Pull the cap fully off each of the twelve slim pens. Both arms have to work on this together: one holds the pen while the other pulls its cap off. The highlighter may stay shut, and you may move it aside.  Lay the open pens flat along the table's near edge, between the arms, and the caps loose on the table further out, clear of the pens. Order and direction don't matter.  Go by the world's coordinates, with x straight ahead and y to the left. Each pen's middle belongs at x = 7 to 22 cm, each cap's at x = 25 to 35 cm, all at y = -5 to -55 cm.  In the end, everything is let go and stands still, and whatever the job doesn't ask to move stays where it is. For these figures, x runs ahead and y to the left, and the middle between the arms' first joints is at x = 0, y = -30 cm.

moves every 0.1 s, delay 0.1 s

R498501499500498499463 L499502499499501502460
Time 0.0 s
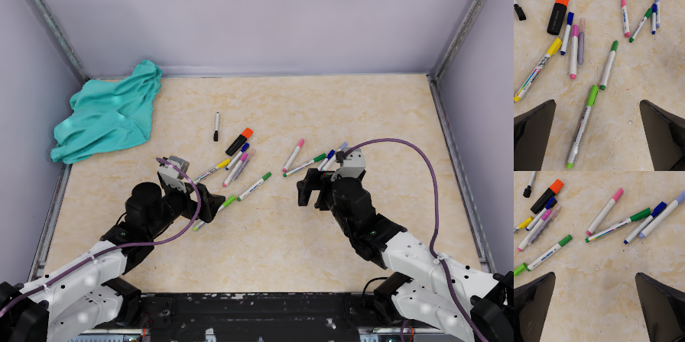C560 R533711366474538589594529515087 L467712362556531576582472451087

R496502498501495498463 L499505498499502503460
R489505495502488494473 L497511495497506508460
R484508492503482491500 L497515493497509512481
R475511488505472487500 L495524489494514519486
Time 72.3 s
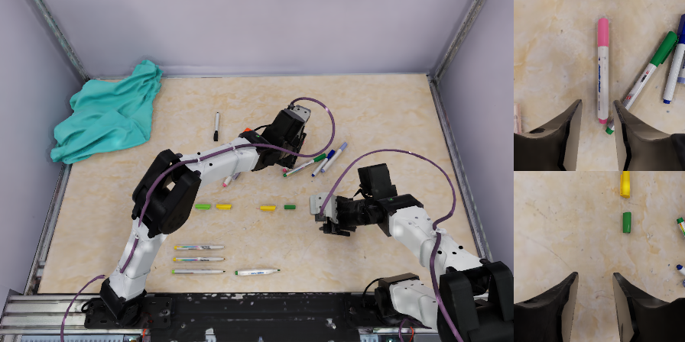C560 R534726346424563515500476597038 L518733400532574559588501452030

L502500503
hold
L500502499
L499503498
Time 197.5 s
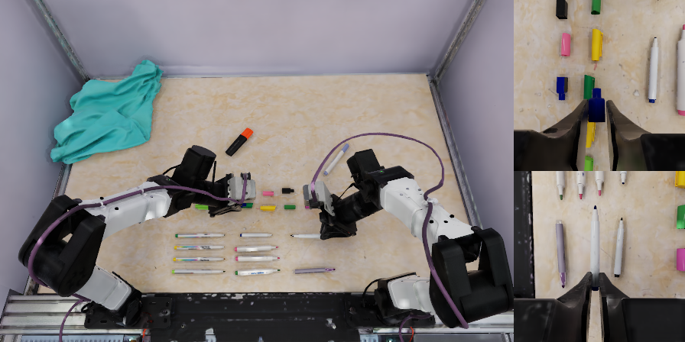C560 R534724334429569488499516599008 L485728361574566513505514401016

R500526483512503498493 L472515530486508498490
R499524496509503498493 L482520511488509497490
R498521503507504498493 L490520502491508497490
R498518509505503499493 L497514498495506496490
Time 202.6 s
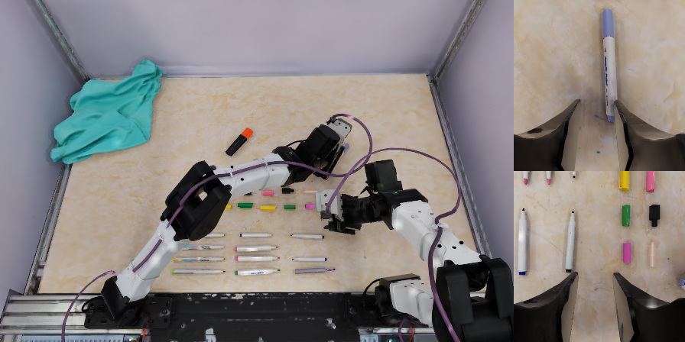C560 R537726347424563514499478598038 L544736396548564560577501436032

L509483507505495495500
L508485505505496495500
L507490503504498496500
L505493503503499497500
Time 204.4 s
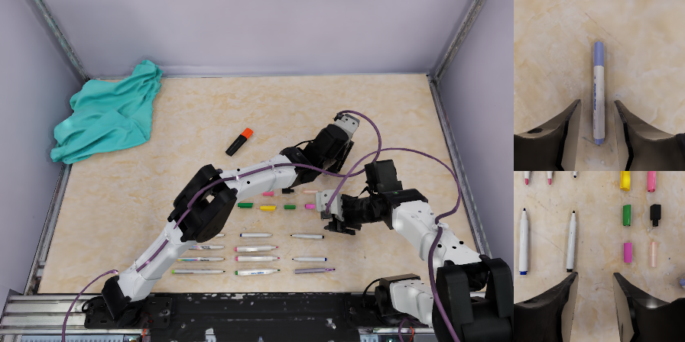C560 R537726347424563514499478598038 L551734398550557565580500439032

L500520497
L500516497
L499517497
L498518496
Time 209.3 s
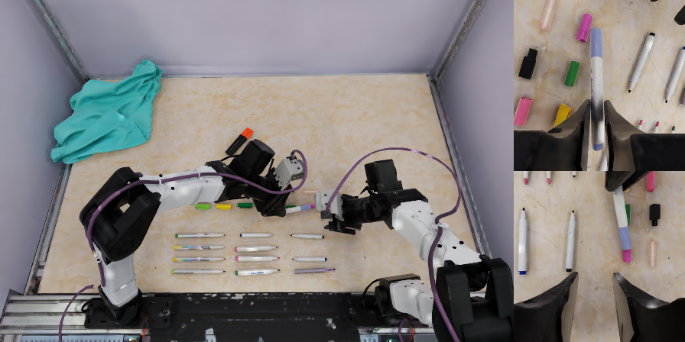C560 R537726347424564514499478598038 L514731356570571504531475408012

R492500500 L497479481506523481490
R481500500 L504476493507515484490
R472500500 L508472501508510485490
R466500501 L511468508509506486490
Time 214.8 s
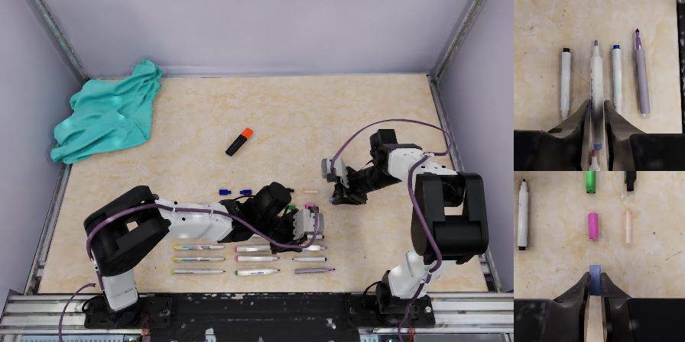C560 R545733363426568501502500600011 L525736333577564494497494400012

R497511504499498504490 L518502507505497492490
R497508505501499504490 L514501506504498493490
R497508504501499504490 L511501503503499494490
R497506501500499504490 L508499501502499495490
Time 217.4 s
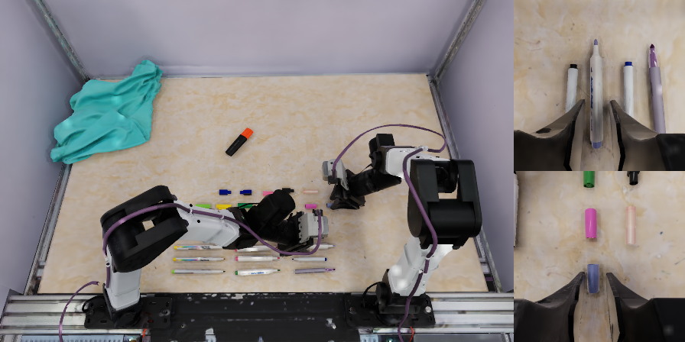C560 R544739364424565499500502600024 L530739335581559499500499400023

R502454509506502499500 L502443505503499496500
R503440508507503499500 L497427506502498496500
R508445497504508498500 L481435508502496497500
R512458486500513498500 L465454509501493500500
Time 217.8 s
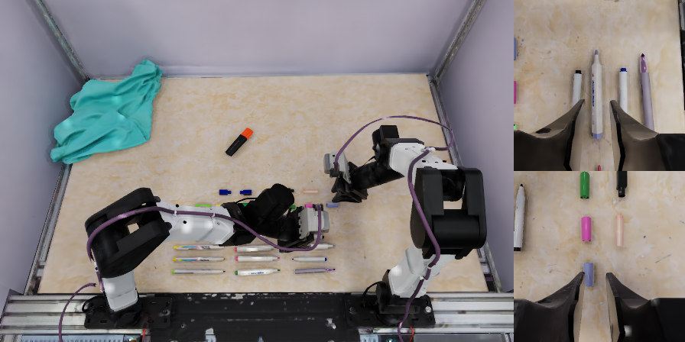C560 R544728366424565503501497600024 L530728334583556500500501400023

R518478473496520497500 L438482509498490505500
R522493464494525496500 L416504511496486509500
R525495459493528495500 L405513511496484510500
R528490464494530493500 L406510510497485509500
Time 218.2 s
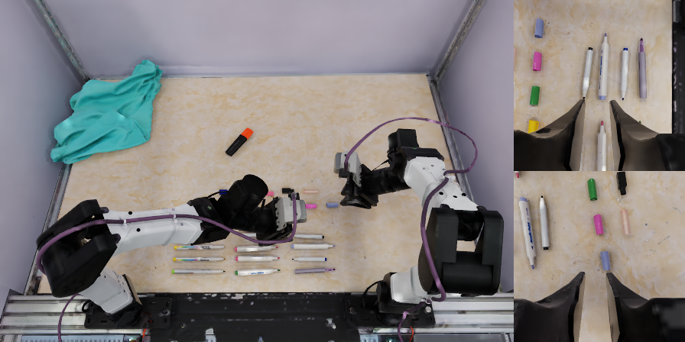C560 R548720357425565514517499598024 L514720336582557507509501400023

R527484473496528493500 L410503510498486507500
R525484474495526494500 L410500509498487508500
R519490478493520495500 L411497505497489508500
R515496481492515496500 L413496499495491509500
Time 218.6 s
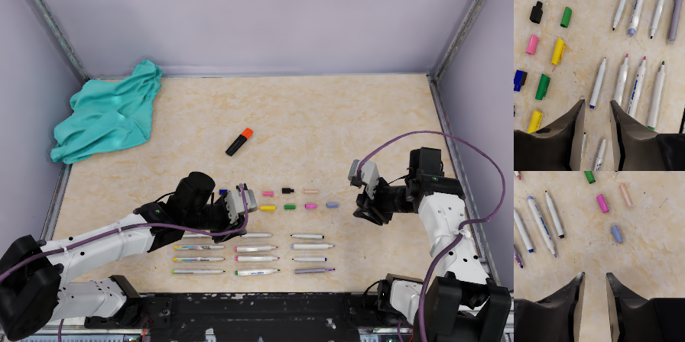C560 R555713348433567532541498591024 L486719342576560523528501404023

R510502487493510496500 L419497494494493509500
R508504493495507496500 L424501489492495509500
R507504497497505496500 L433501486492497507500
R506503499499504496500 L440497486492499506500
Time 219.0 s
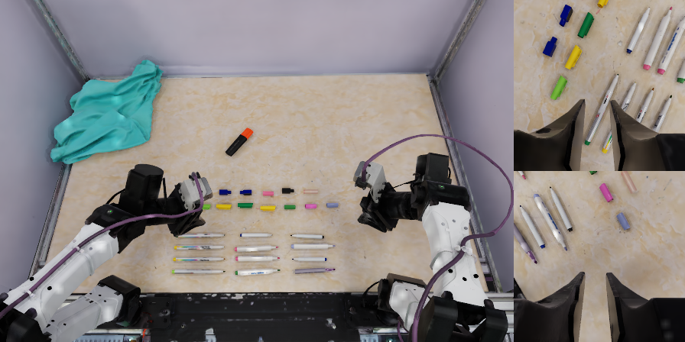C560 R557712345435569533548503588024 L461717346568565535544502410023

R506503500499503496500 L447490488494500504500
R506503501500503496500 L452485490496501502500
R506503501500502496500 L461487489497502501500
R504502501500502497500 L469490488496503500500
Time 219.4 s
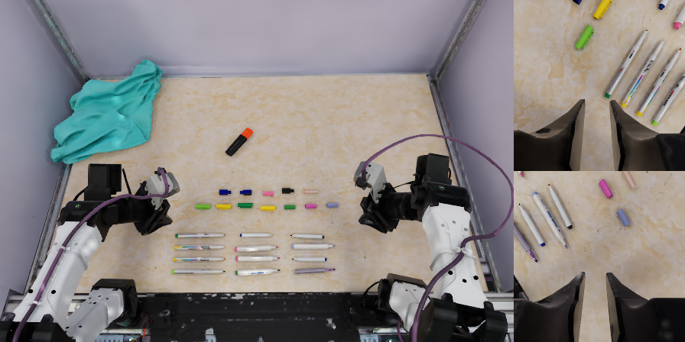C560 R557713344437570534550503586024 L441716347560570539553502415023

R503501502 L482492487497505499500
R501500502 L490491489498505498500
R500500503 L498492491499505498500
R499499503 L502491492499505497500
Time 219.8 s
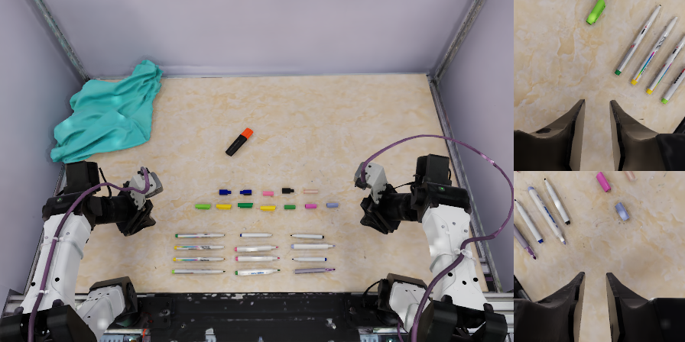C560 R558713344440572534552503585024 L433715346557573538553502415023

R500499503 L504491494499504497500
R500499502 L504491495499503496500
L504491496499502496500
L504491496499502496500
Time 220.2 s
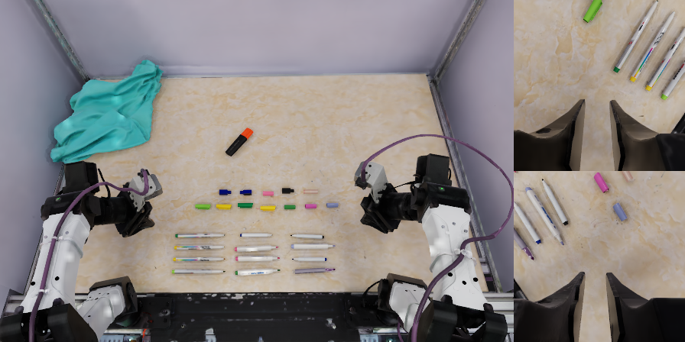C560 R559713344440572535552502585024 L433715345558573536551502414023

L503493496499501497500
L503496496498501497500
L502499496
L501500498
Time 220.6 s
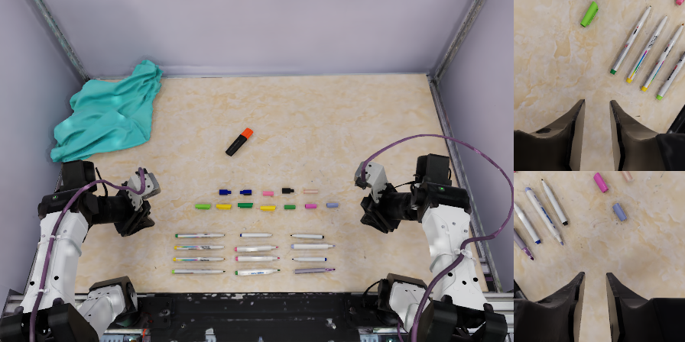C560 R559713344440572535552502585024 L434713344561571535550500413023

hold
hold
hold
hold
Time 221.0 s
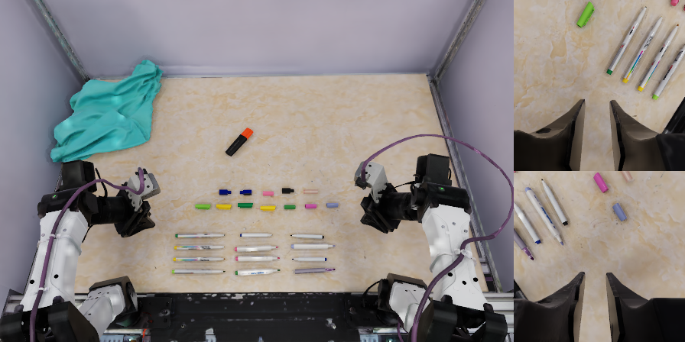C560 R559713344440572535552502585024 L434713344562571534550498413023

hold
hold
hold
hold
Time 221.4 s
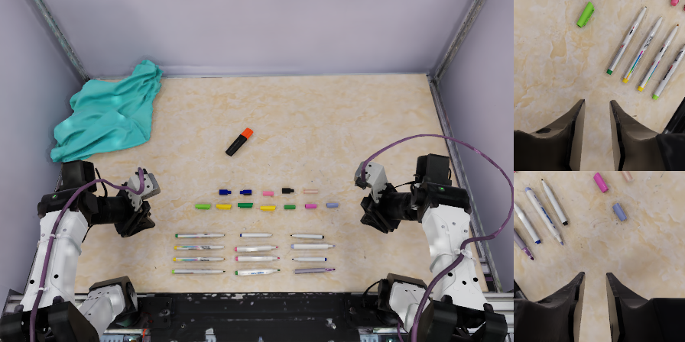C560 R559713344440572535552502585024 L434713344562571534550498413023

hold
hold
hold
hold
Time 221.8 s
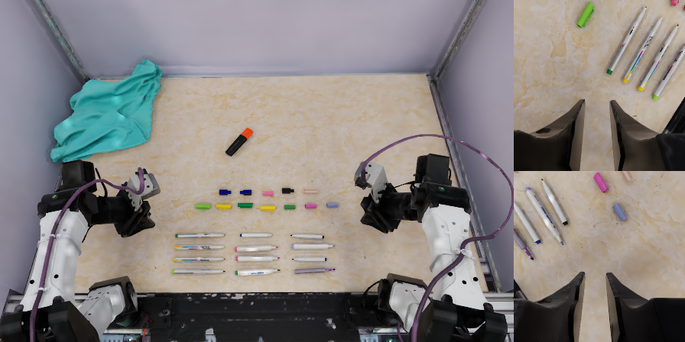C560 R559713344440572535552502585024 L434713344562571534550498413023

hold
hold
hold
hold
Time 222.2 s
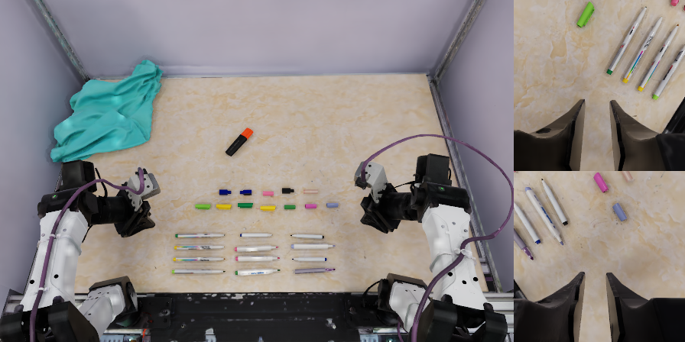C560 R559713344440572535552502585024 L434713344562571534550498413023

done
